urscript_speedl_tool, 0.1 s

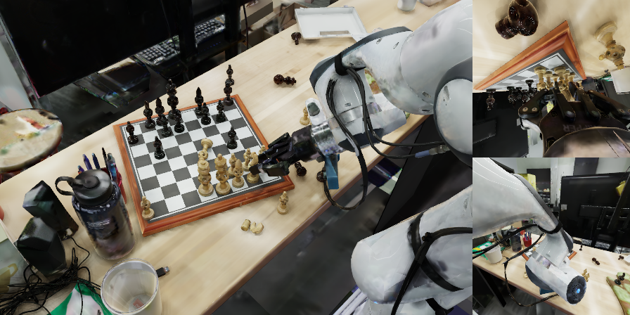R 47 727 634, -80 60 5, -19 -17 -97, 33. Camera 798, 0 74 67, 100 0 0

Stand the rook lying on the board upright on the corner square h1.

speedl(in_tool([-0.048, 0.008, -0.084, -0.01, 0.02, 0.01]), a=5)
rq_move(160)
